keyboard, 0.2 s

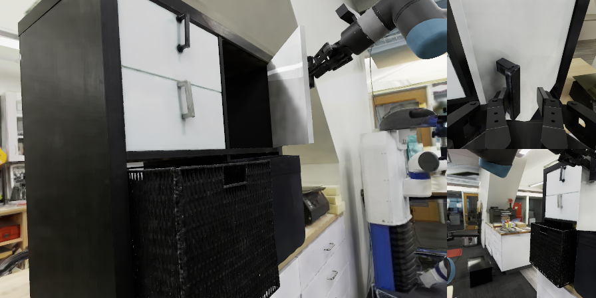R 286 -233 772, -61 38 69, 75 0 66, 37. Camera 370, 0 -4 100, 100 7 0

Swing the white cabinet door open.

> d35 f1 w16 q6
